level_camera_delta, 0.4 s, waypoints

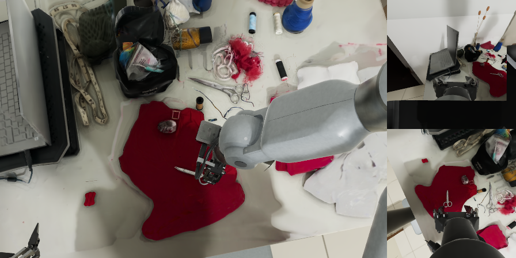R 41 1129 226, -18 98 6, 29 -1 96, 82. L -365 1007 66, 6 59 80, 100 1 -8, 89. Camera 1215, 0 97 26, 100 0 0

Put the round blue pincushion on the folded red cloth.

R635500542500511502501
